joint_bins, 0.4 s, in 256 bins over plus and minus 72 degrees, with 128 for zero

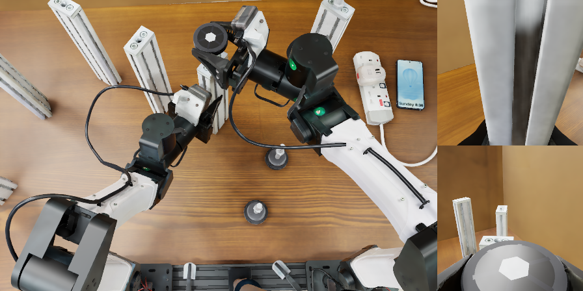R joints 27 90 68 22 -32 0, 392 53 373, 51 86 0, 86 -51 0, 57. L joints -22 89 29 48 13 2, 381 50 179, 79 -58 -19, -59 -81 1, 30. Camera 28 32 911, 31 1 -95, -2 -100 -2

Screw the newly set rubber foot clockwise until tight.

154 129 129 127 207 128 118 128 128 128 128 128 128 37
